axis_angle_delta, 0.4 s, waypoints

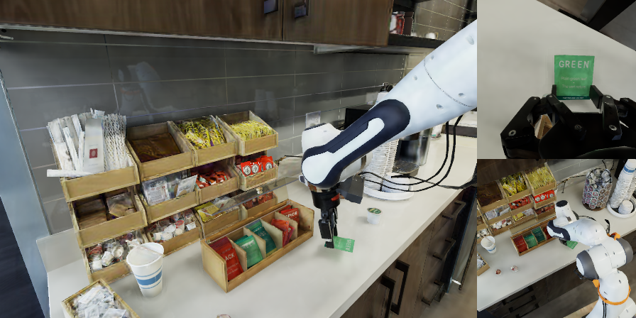R 544 -66 47, -18 -10 -98, -48 88 0, 61. Camera 153 505 524, 80 -51 -32, -55 -83 -4

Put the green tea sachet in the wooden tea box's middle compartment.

position: 0.4 0.0 0.9; rotation: -0.28 0.52 0.81 0.4; gripper: 2.0
